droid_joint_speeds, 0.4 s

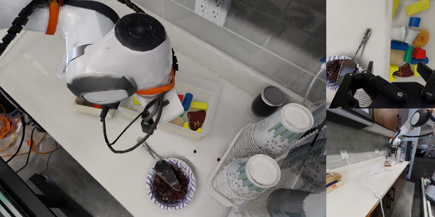R joints -20 23 -18 -99 13 125 29, 571 -364 153, 10 3 -99, 94 32 10, 88. Camera 377 -541 700, 35 29 -89, 63 -78 -1

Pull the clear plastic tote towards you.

[0.00, 0.01, 0.00, 0.01, 0.00, 0.00, 0.00, 0.00]
